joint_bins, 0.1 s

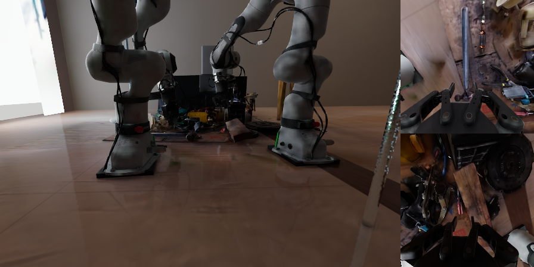R joints 16 -1 13 -138 -4 128 61, 389 -125 136, -11 -13 -98, -48 -86 17, 42. L joints 1 -30 -33 -174 -41 140 -59, 248 190 89, -6 -13 -99, 90 -44 0, 57. Camera -664 160 245, 97 -12 -23, -12 -99 0

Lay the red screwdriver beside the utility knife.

129 131 129 128 125 132 127 118 128 128 128 128 128 128 128 160
